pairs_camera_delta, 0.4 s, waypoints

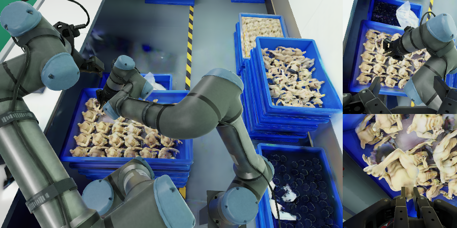R -347 -27 1041, -51 61 61, 75 66 -3, 15. L -291 -131 729, 8 22 97, 98 -17 -4, 87. Camera 1600, 0 -50 -87

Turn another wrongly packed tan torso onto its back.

R: position x=-44 y=+1 z=+14 rotation rx=-10.4 ry=+26.3 rz=+12.0 grip=-14 | L: position x=+0 y=+0 z=+0 rotation rx=+0.0 ry=+0.0 rz=+0.0 grip=-1
